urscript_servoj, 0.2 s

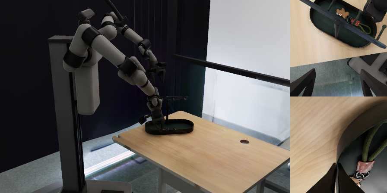R joints -59 9 -100 -71 -58 -16 -41, 393 18 34, 22 3 -98, -20 98 -2, 3. L joints -31 102 -42 -135 55 28 -26, 361 252 249, 28 -42 -87, -78 -63 5, 64. Camera 472 -1756 889, -9 94 -34, 100 10 0
servoj([-1.0365, 0.1565, -1.7480, -1.2413, -1.0056, -0.2772, -0.7222]) # right
rq_move(246) # right
servoj([-0.5325, 1.7737, -0.7391, -2.3593, 0.9670, 0.4953, -0.4479]) # left
rq_move(72) # left

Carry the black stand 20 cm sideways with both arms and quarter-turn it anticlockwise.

servoj([-1.0327, 0.1508, -1.7491, -1.2359, -1.0007, -0.2904, -0.7222]) # right
rq_move(255) # right
servoj([-0.5349, 1.7709, -0.7420, -2.3576, 0.9655, 0.4970, -0.4484]) # left
rq_move(70) # left
